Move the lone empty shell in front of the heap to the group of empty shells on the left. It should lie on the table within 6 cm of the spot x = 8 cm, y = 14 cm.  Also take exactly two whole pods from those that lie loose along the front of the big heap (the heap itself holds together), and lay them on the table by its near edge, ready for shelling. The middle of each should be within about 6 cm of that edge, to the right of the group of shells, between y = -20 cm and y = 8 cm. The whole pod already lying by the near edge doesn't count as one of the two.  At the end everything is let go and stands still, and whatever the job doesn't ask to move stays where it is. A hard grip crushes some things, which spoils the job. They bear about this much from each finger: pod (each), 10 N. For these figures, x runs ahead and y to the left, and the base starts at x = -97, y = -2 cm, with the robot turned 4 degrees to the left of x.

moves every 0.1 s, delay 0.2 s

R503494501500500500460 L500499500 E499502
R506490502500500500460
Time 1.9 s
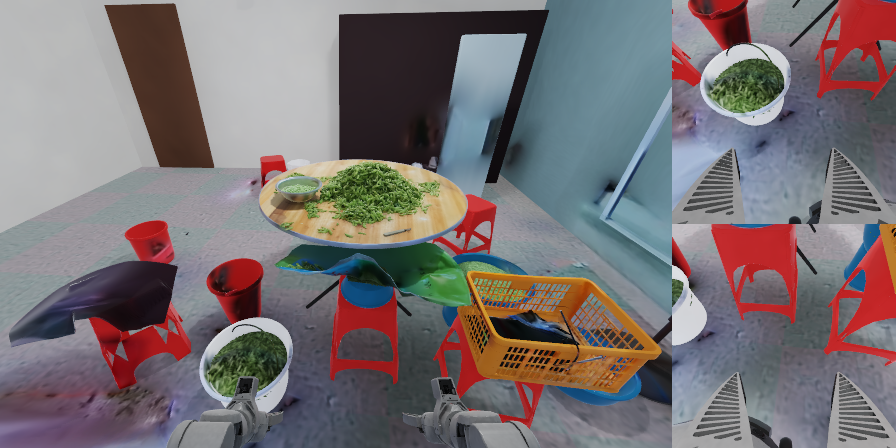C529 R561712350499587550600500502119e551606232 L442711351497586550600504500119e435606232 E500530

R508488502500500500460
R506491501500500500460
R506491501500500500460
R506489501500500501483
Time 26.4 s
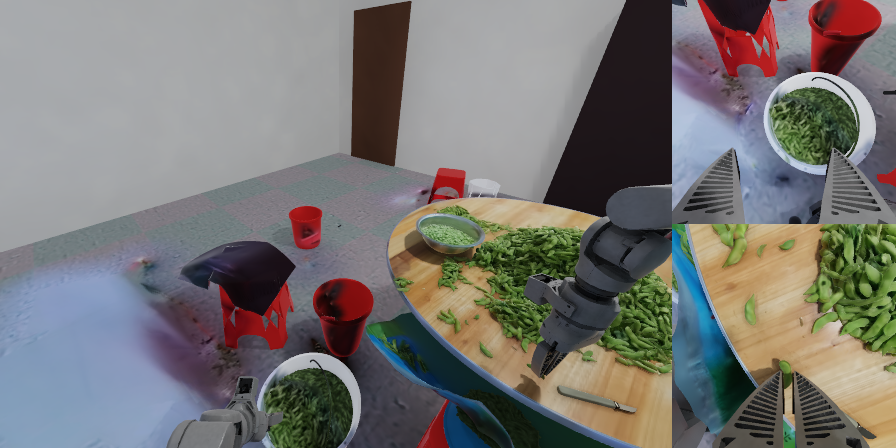C530 R612648341500600500596500529012e630524277 L443714349496586550600504501119e437610230 E500530

R499500497
R499500497
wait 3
R501500501e499498503
R502499506499501499500e495494512
R501496516498501498500e489489525
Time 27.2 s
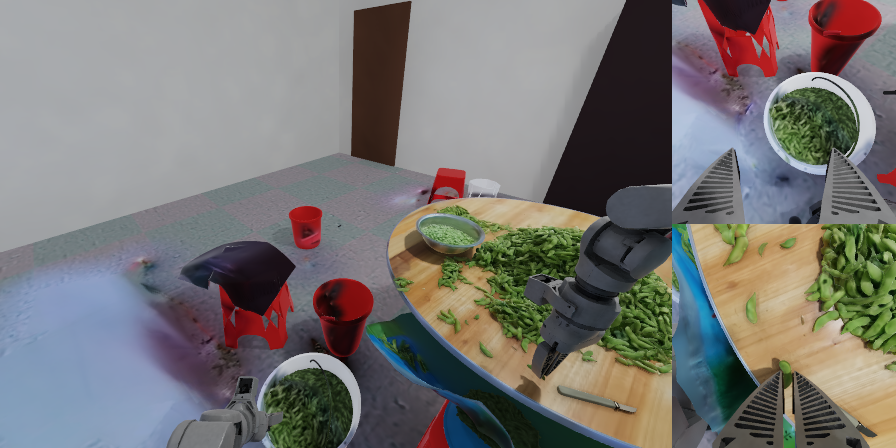C530 R612648340500600499596500529012e629523279 L443714349496586550600504501119e437610230 E500530

R499496526498501497500e481486536
R492497535498500497500e473486544
R482498543499499497500e465488550
R467500550500498497500e457493551
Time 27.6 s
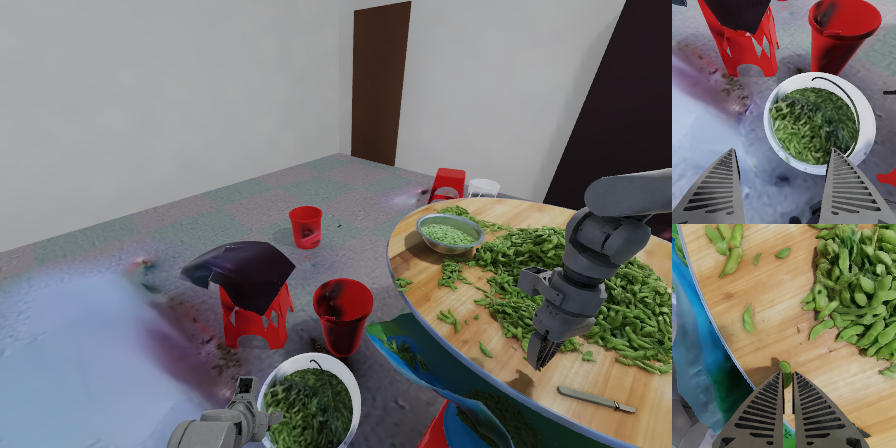C530 R610646348503600495596498527012e622519290 L443714349496586550600504501119e437610230 E500530

R454504553502496499500e452498549
R441507551503494501500e450503543
R435509545503494501500e450508536
R435510536503494502500e454511529
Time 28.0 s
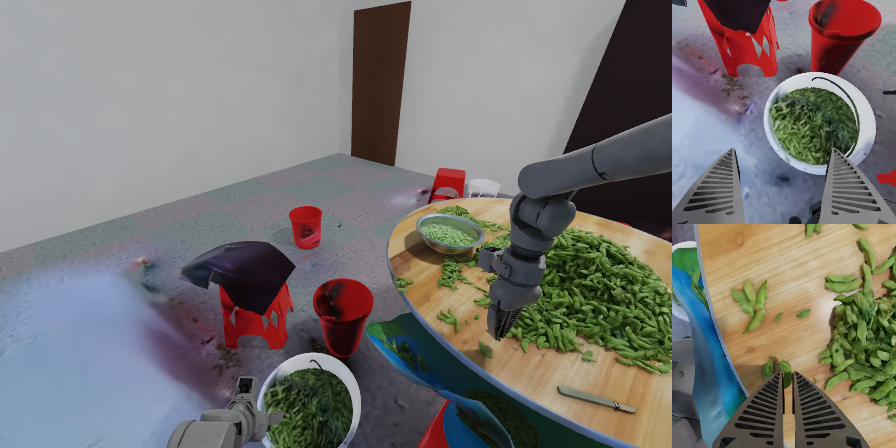C530 R592647368503600497595498530012e605517307 L443714349496586550600504501119e437610230 E500530

R444510526502495503500e464510520
R463507516502496502500e477508512
R484504508e490504505
R495501504
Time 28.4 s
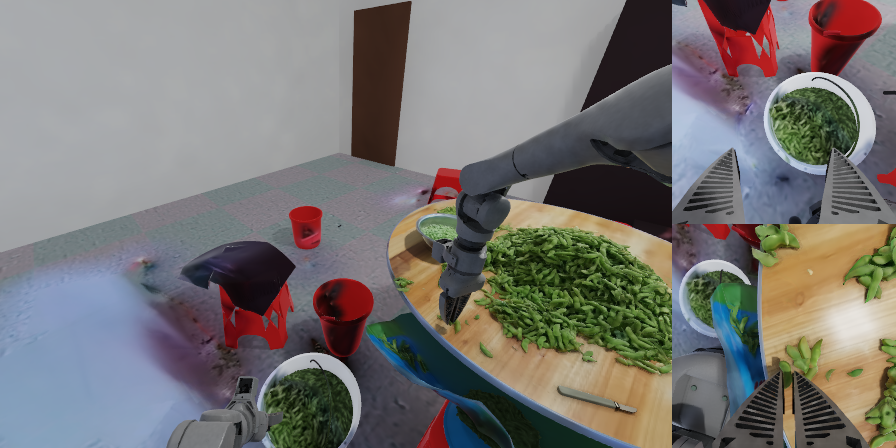C530 R572649377501600500593500536012e592519316 L443714349496586550600504501119e437610230 E500530

R497501502
R497501502
R498501502
R499500501
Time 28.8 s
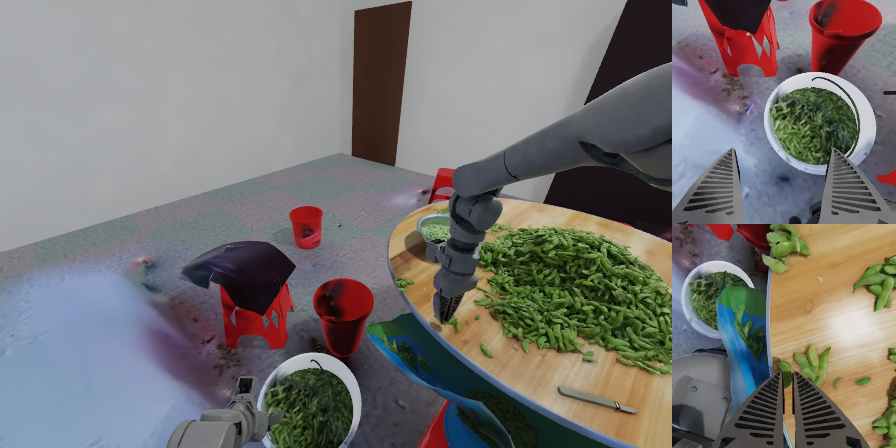C530 R570650378501600500593499537012e590520317 L443714349496586550600504501119e437610230 E500530

R499500501
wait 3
R500502500
R500503500
R500504500
R500504501
R500503501
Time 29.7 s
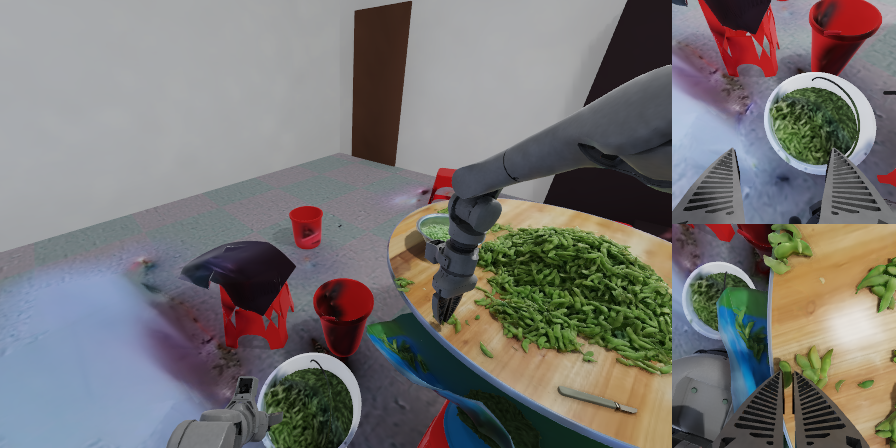C530 R570651378500600501593500537012e590520317 L443714349496586550600504501119e437610230 E500530

R500503501
R501502501
R501502501
R501502501
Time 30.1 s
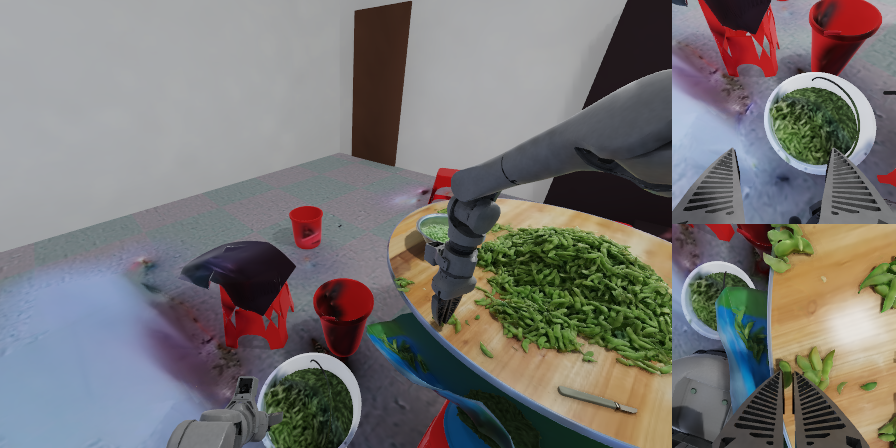C530 R569652379500600501593500537012e589521317 L443714349496586550600504501119e437610230 E500530

R500503500
R500503500
hold
R501502501e501506500
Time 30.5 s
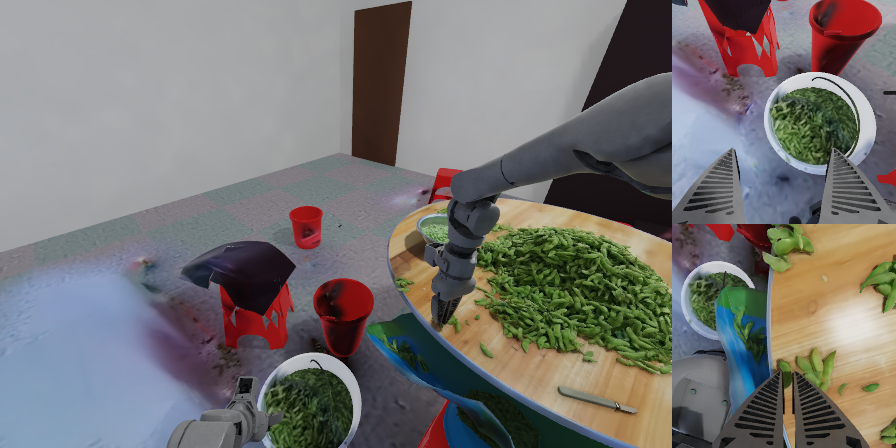C530 R569653379500600501593500537012e589522317 L443714349496586550600504501119e437610230 E500530

R501502501e501507500
R505503498
R505503498
R504501498
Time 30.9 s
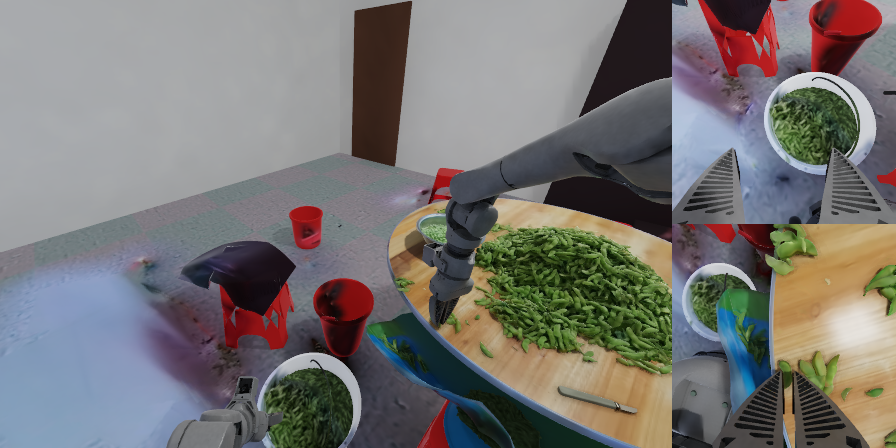C530 R568654379499600501593500537012e590523317 L443714349496586550600504501119e437610230 E500530

R503500499
R503500499
R502500499
R502500499
R502500499
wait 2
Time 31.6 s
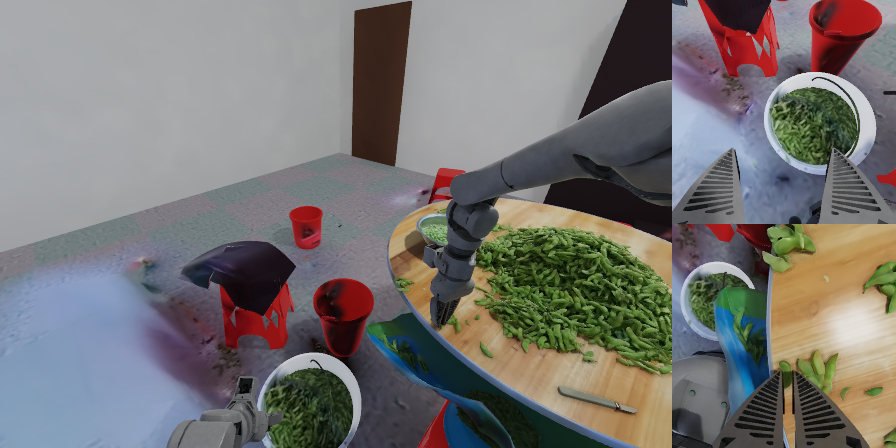C530 R569655379500600501593500537012e590524317 L443714349496586550600504501119e437610230 E500530

hold
hold
R500500500500500500513
R500500500500500500513
R500500500500500500508
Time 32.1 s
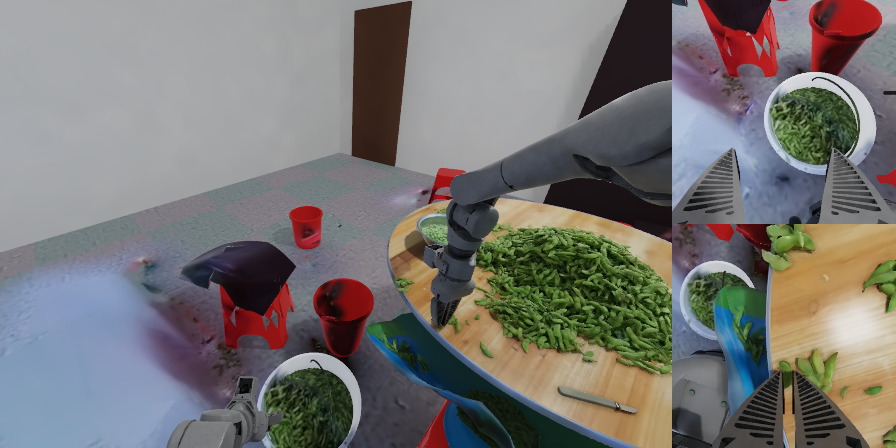C530 R569655379500600501593500537017e590524317 L443714349496586550600504501119e437610230 E500530

hold
hold
hold
hold
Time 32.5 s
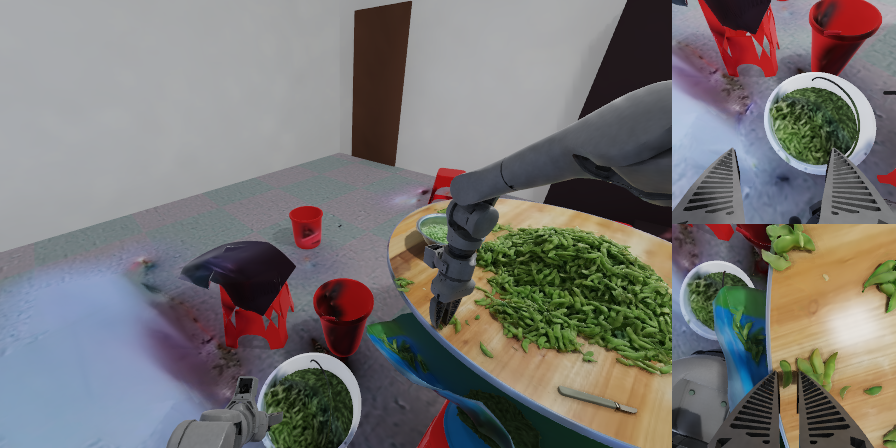C530 R569655379500600501593500537024e590523317 L443714349496586550600504501119e437610230 E500530

R500495500
R500490500
R500485501
R499484501
R499483500
R498489500
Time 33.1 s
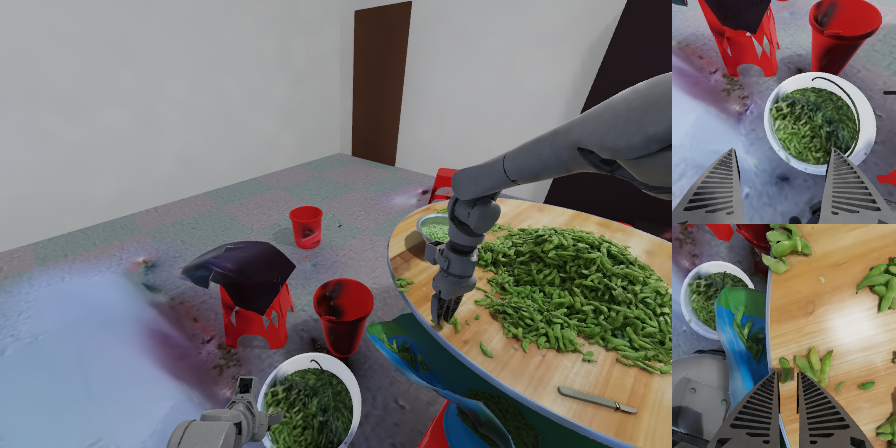C530 R570650379501600501593499537024e590521317 L443714349496586550600504501119e437610230 E500530

R498496500
R498499500
R498499500
R498499499
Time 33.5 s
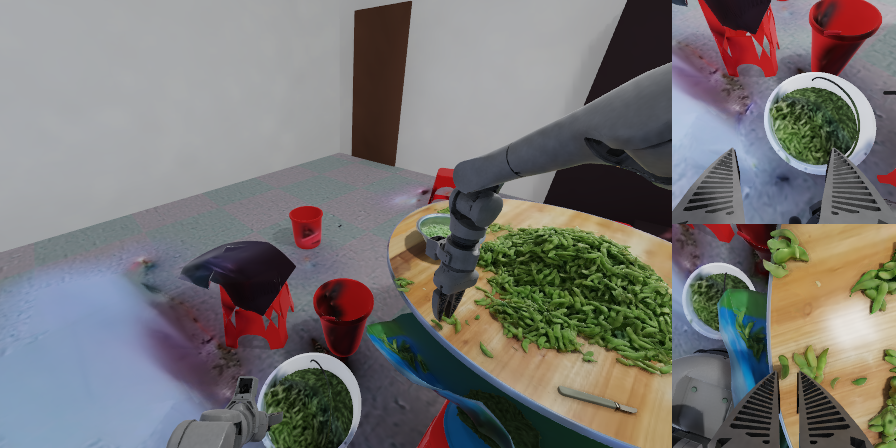C530 R570648379501600501593499537024e591519317 L443714349496586550600504501119e437610230 E500530

R498499499
R498499500
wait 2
R501500501500502501500e502501499
R507500503501505501500e508503497
R517501505503510501500e516505493
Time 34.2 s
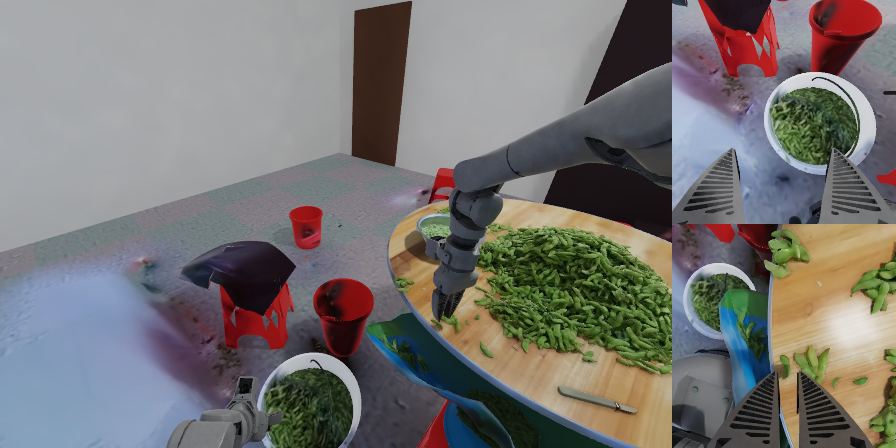C530 R570648379500600501593500536024e592520316 L443714349496586550600504501119e437610230 E500530

R527502504503515501500e524506488
R534502504504519502500e529509484
R541502502504522502500e534510480
R548502496503525501500e535512476
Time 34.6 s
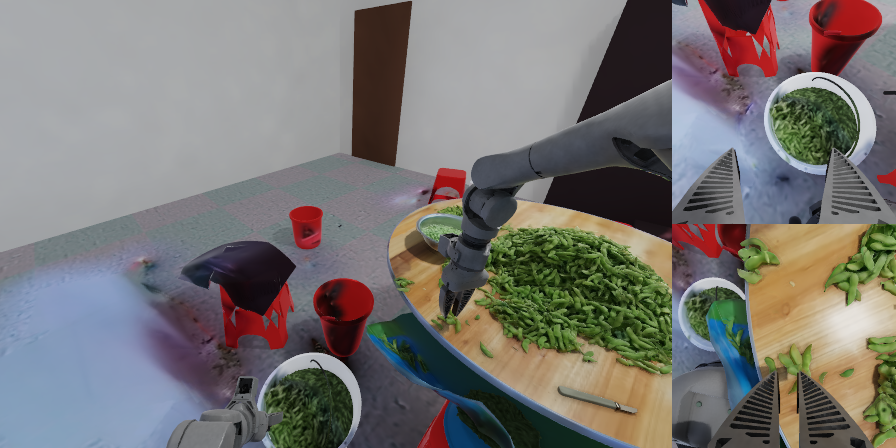C530 R579647381499600506599500517024e600522312 L443714349496586550600504501119e437610230 E500530

R552502489501527501500e535513473
R553502481499527501500e533514471
R552502474498526500500e531514469
R548502469496525501500e527514469
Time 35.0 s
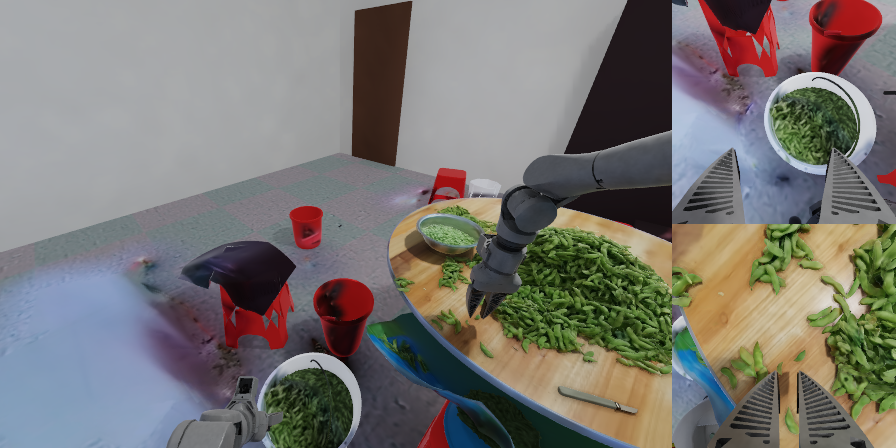C530 R598647378500600508598502480024e613526302 L443714349496586550600504501119e437610230 E500530

R541502467496522501500e522513471
R535502469496518501500e518510474
R523501475496514501500e512508481
R514500486498508500500e507505489
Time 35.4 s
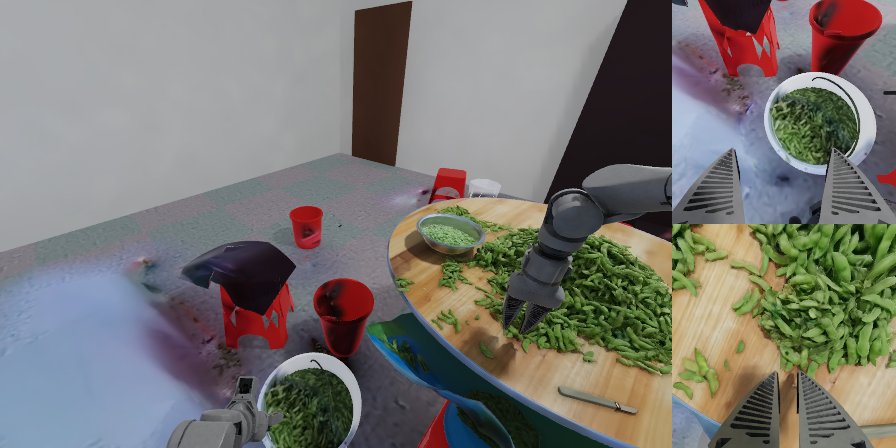C530 R613647367500600502589501454024e622530293 L443714349496586550600504501119e437610230 E500530

R507502493499503500500e503503495
R502501498
R502501499
R502501499
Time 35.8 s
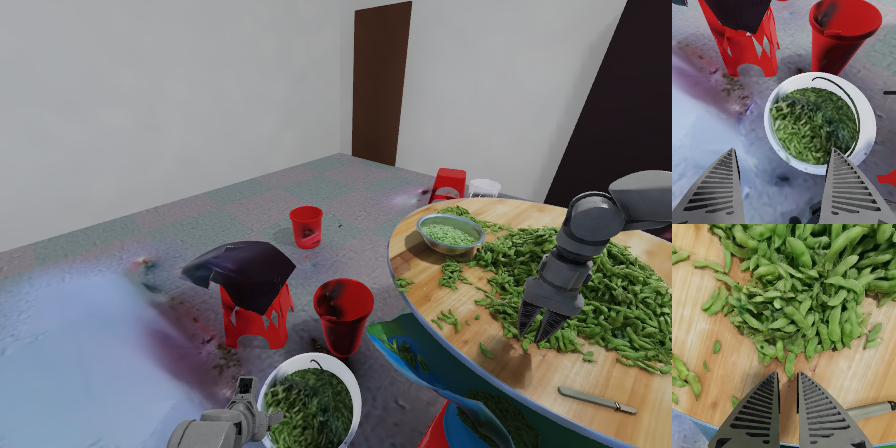C530 R618647362500600500584500446024e625532288 L443714349496586550600504501119e437610230 E500530

hold
hold
hold
hold
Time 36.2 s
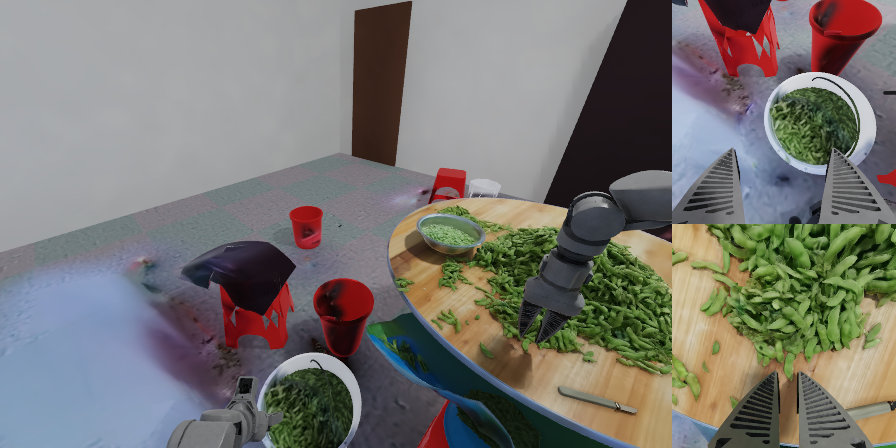C530 R618647362500600500584500445024e625532288 L443714349496586550600504501119e437610230 E500530

hold
R500503499
R499506499
R499508499500499500500
R501507500
R501506501501498500500
R502506501
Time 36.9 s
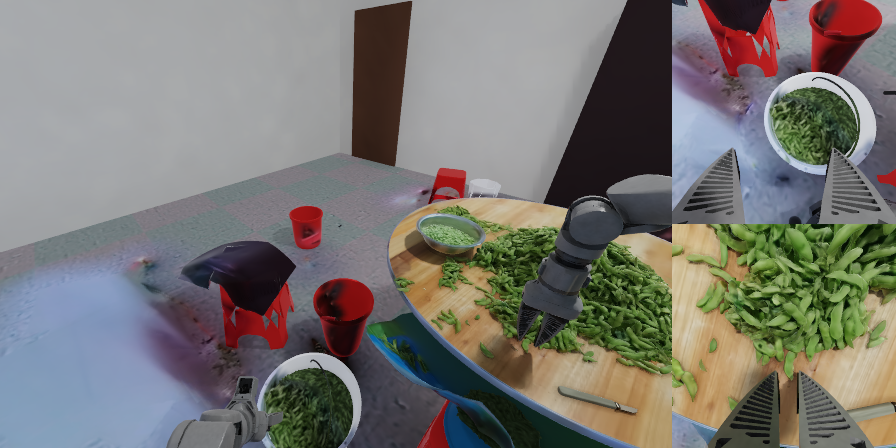C530 R618649361499600499584500446024e624533289 L443714349496586550600504501119e437610230 E500530

R501505499
R502504499
R502504500
R502504501
